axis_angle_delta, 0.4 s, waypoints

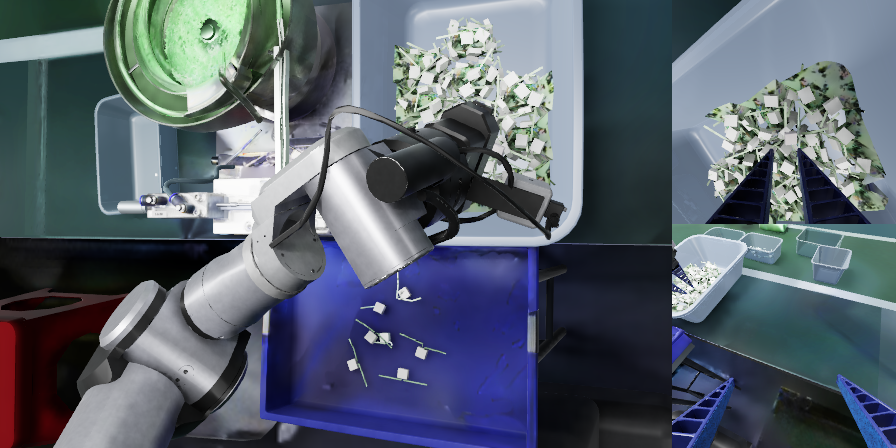R 231 -410 199, 73 32 -60, 39 -92 -2, 103. L 403 -28 64, 25 -20 -95, -86 41 -31, 26. Camera 301 -201 856, 2 41 -91, 1 -91 -41

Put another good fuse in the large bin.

left position: -12.7 2.2 7.2; rotation: -0.51 0.80 0.32 13.4; gripper: 2.5
